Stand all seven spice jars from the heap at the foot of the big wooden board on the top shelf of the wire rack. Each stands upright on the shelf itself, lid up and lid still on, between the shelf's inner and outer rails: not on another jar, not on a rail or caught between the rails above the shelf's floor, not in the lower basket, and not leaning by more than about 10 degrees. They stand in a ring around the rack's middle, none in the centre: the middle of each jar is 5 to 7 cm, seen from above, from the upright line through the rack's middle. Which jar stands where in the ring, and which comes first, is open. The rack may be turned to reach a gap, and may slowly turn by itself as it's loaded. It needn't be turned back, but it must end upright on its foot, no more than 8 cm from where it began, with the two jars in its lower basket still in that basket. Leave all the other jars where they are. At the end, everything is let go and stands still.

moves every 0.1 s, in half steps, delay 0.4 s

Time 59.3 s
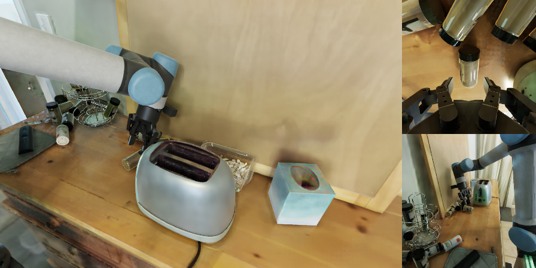C535 R453616388466592479577514438054

hold
hold
hold
hold
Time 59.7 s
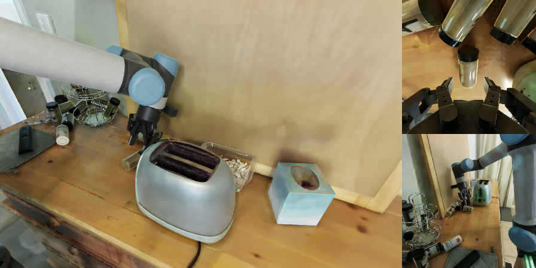C535 R453616388466592479577514438054

R496510502498500501506
R496520502498500501506
R495530504498500501506
R493536504500500500506
R491542504
R491544504
R489544505
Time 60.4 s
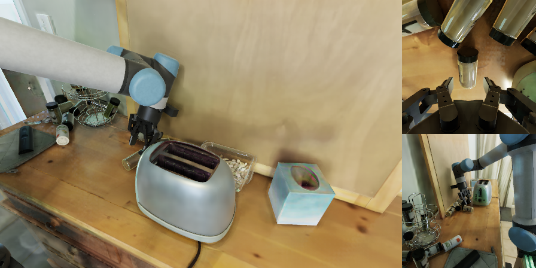C535 R454617388466592479577514438059

R488544503
R488546503
R488546503
R490540503
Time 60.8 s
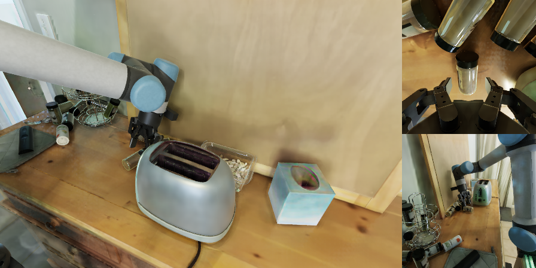C535 R453621388467592480577514438060

R490532503
R492524502
R492518502
R494512501498502501460
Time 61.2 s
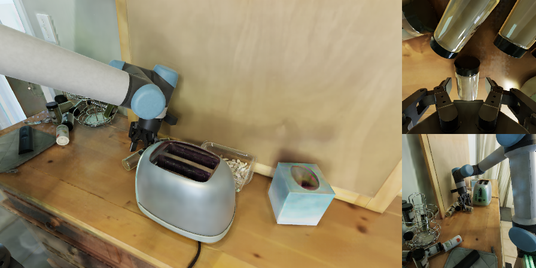C535 R453626389467592480577514438060

R493508499498502501460
R493506499498500501460
R493506499
R493504499498500501460
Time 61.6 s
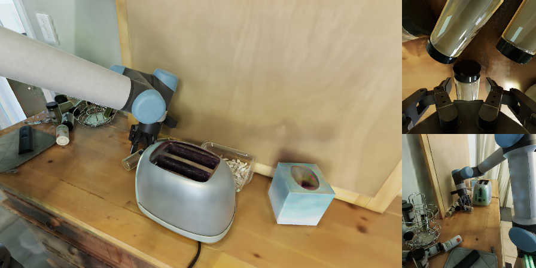C535 R453628389467592480577514438060

R495504498498500501460
R495504498499500503460
R495504498499500503460
R495504498
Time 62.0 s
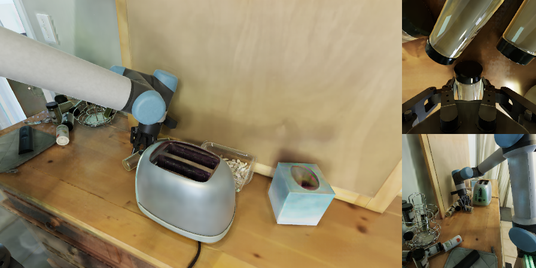C535 R452629389467592479577514438040

R495504498
R496504500
R496504500
R496504500
R496504500
R496504500
R496504500
R496492497
R498480496
R500468496
R503458496
R505452496
R506448495
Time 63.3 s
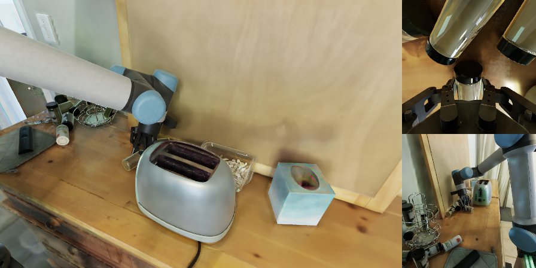C535 R452629389466592479577514437040

R506446495
R506444495
R505444493508500494490
R505444491514502489490
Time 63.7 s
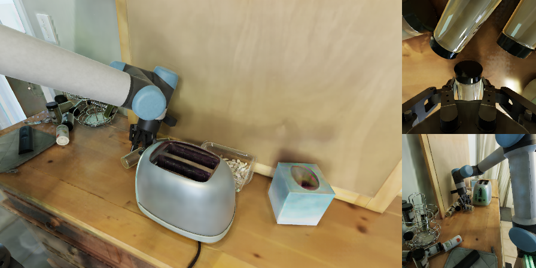C535 R452625389465591479577514437040

R504444489521504483490
R500446487524504481490
R499458489519504484490
R498470492514502489490
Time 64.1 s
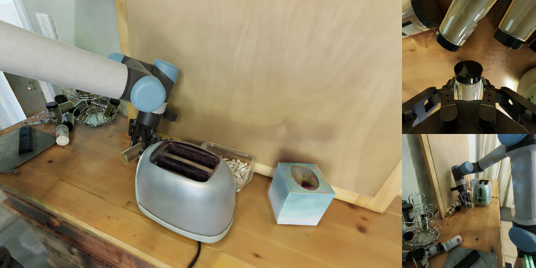C535 R452620388466592479577515437040

R500482496508502494490
R500488496505502496490
R501492497
R501494497
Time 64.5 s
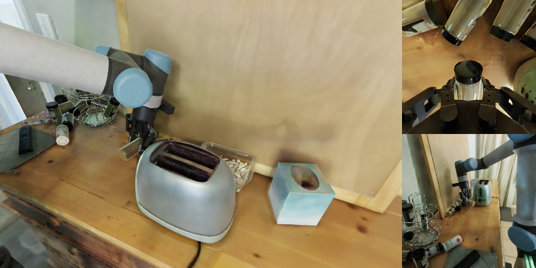C535 R452614387472595489577515438040

R501496497
hold
hold
hold
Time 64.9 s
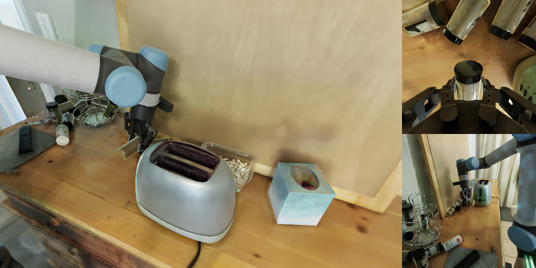C535 R452613387474596490577515437040

hold
hold
R495498509499498498490
R484490530501496488490
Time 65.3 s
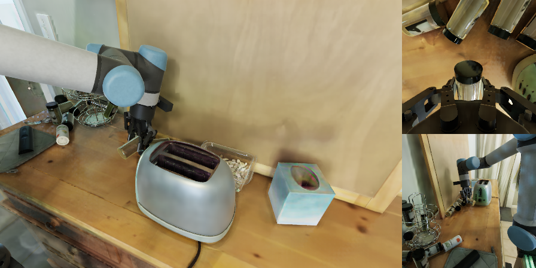C535 R452612387474596491576515437040

R463476560502496477490
R435456599508494461490
R402432632514492446490
R364408660526492434490
R326384676538494428490
R352402639535494443490
R323386635547496446490
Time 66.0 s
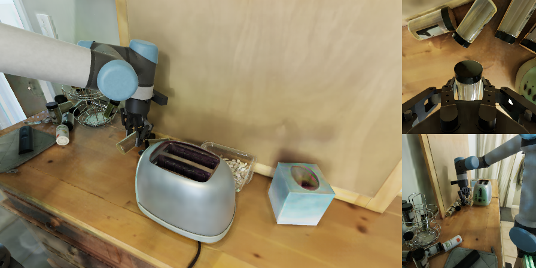C535 R449610393482598491578509438040

R296368624556496450490
R333394595549496463490
R304376586559496467490
R289366569565496473490
